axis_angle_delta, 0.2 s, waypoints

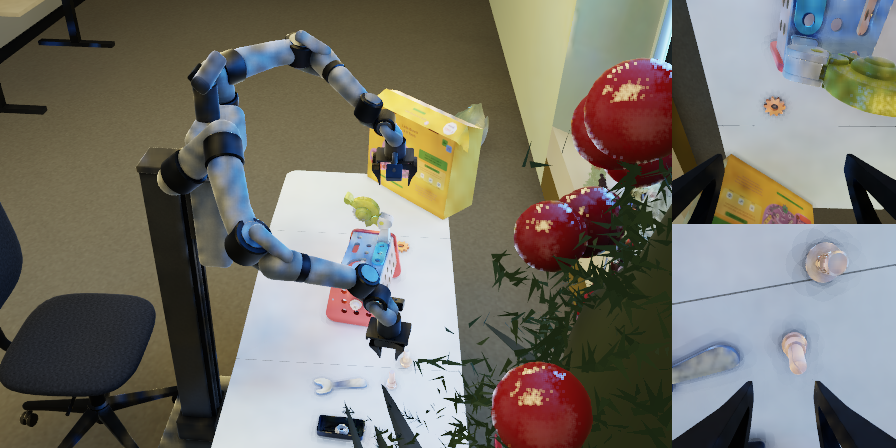R 473 -278 101, 3 8 -100, 99 -12 1, 38. L 452 155 341, 2 9 -100, -100 -3 -2, 76. Camera 500 -1527 1342, -10 82 -56, 99 12 0

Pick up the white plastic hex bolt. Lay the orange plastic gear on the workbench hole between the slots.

right position: 2.8 5.2 0.6; rotation: -0.80 0.12 0.58 3.7; gripper: 4.0
left position: 1.1 5.7 -0.5; rotation: -0.27 0.02 0.96 2.0; gripper: 7.8
